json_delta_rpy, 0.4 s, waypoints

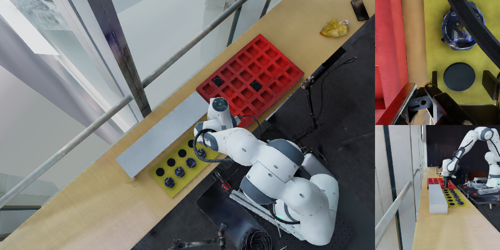R 547 -22 17, -1 -1 -100, 0 100 -1, 63. Camera 341 362 1466, 20 -19 -96, -67 -74 1

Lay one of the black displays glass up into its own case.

{"arm": {"position": {"x": 2.0, "y": -0.2, "z": 0.6}, "rotation": {"roll": 0.3, "pitch": -0.6, "yaw": 0.0}, "grip": 0.05}}
